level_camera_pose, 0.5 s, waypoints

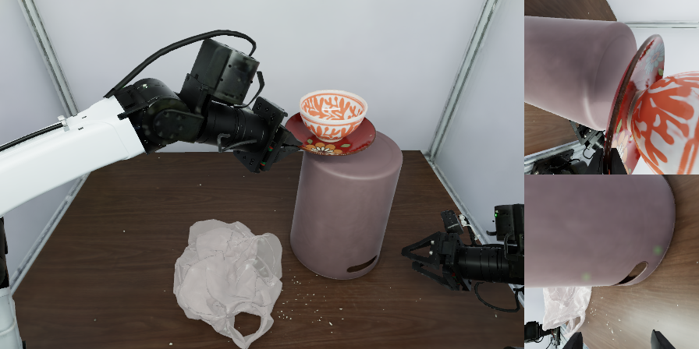R 298 546 403, -70 53 48, 60 80 -1, 54. L 52 310 463, 73 51 46, 42 -86 28, 4. Camera 661, 0 63 78, 100 1 0
R575637351430553548560580499054 L513578366573551546542414528004

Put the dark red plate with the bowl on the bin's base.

R575636351430553548560580498055 L528580376573551546542414528000
